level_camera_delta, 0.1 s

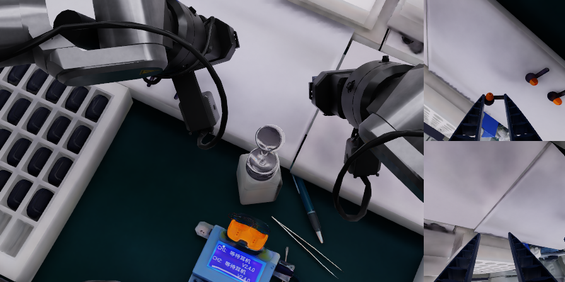R 180 747 353, -7 85 52, -99 -3 -10, 44. L -2 763 398, 32 90 29, -92 37 -13, 29. Camera 861, 0 95 33, 100 0 0

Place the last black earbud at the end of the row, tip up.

R500500500500500500501 L498499483470478477490
